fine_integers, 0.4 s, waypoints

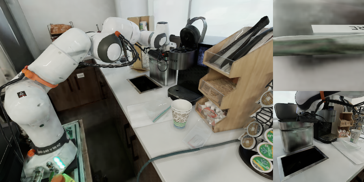R 784 317 93, 18 17 -97, -11 98 16, 64. Camera 199 -516 487, 32 80 -50, 91 -41 -9
78371,31691,9345,-1357,29354,2455,6394

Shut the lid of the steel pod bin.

76629,30288,15345,-1358,29296,2457,6374
